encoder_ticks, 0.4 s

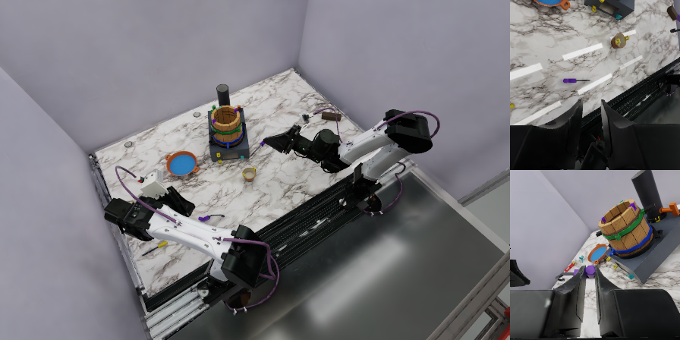R joints 45 76 19 69 16 32, 288 -50 219, 86 48 19, 49 -65 -58, 13. L joints 36 66 65 -78 53 39, 206 310 212, 55 -58 -60, -31 -81 50, 27. Camera -183 311 940, 45 -29 -85, -54 -84 0
2564,2911,2264,2830,2226,2414,13,2458,2803,2784,1156,2652,2495,27

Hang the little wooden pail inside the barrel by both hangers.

2564,2911,2264,2830,2226,2414,0,2491,2807,2603,1311,2709,2530,28
